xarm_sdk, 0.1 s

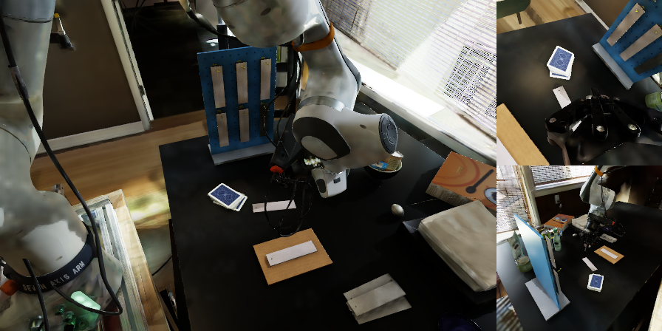R 501 49 122, -16 70 -70, 75 54 37, 0. Camera 160 -400 626, 37 66 -65, 86 -51 -2
arm.set_servo_cartesian([501.1, 49.2, 121.7, 152.3, -37.8, 143.6])
arm.set_gripper_position(0)

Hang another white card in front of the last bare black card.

arm.set_servo_cartesian([505.6, 55.4, 123.1, 152.0, -39.9, 142.5])
arm.set_gripper_position(3)
